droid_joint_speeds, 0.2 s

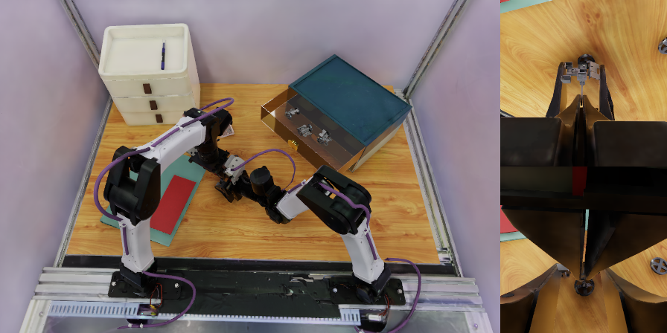R joints 50 122 51 58 -10 -6, 317 114 39, 48 85 -22, 88 -48 6, 46. L joints -27 112 90 -66 -2 -87, 319 114 76, 3 3 -100, 86 -50 1, 1. Camera -164 1 957, 51 2 -86, 3 -100 -1

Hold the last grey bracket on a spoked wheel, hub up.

[-0.01, 0.00, -0.01, 0.01, -0.01, 0.00, 0.53, 0.04, 0.09, -0.03, 0.09, 0.08, 0.04, 1.00]
